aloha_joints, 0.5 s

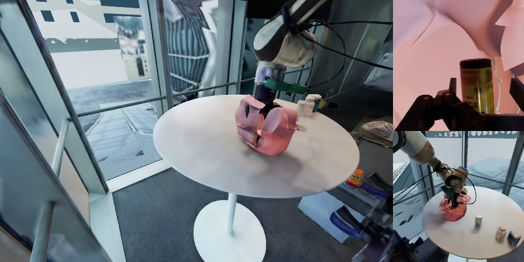R joints 14 38 -12 -102 29 125 0, 605 100 69, -17 29 -94, 29 93 23, 70. Camera 270 570 382, 74 -44 -51, -52 -85 -4
[0.250, 0.662, -0.209, -1.779, 0.508, 2.185, 0.009, 0.79]

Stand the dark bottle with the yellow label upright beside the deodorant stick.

[0.211, 0.887, -0.201, -1.475, 0.476, 1.970, -0.040, 0.78]
